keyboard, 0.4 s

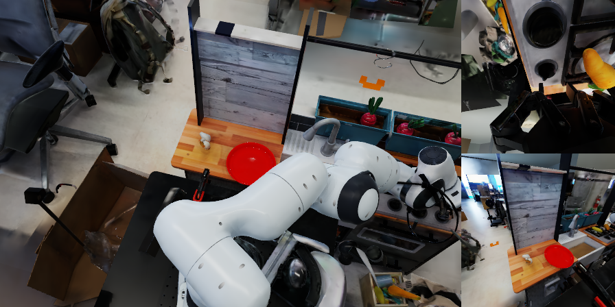R 729 1204 516, 53 84 -10, 36 -11 93, 46. Camera 1265, 0 85 52, 100 0 0

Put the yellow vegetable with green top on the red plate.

> r18 x1
